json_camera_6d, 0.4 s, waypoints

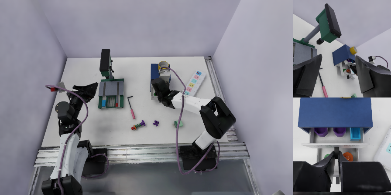R 87 -61 998, 1 -49 87, 100 2 0, 9. L -279 -57 817, 22 -89 40, 61 -20 -77, 76. Camera 954, 1 -51 -86
{"right": {"position": [0.087, -0.061, 0.998], "rotation": [0.015, -0.871, -0.491, 1.000, 0.019, -0.003], "gripper": 0.009}, "left": {"position": [-0.279, -0.057, 0.817], "rotation": [-0.761, -0.412, -0.501, 0.612, -0.199, -0.766], "gripper": 0.076}}

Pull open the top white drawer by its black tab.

{"right": {"position": [0.087, -0.017, 0.973], "rotation": [0.017, -0.871, -0.491, 1.000, 0.019, 0.000], "gripper": 0.000}, "left": {"position": [-0.279, -0.057, 0.817], "rotation": [-0.761, -0.413, -0.501, 0.612, -0.199, -0.766], "gripper": 0.076}}
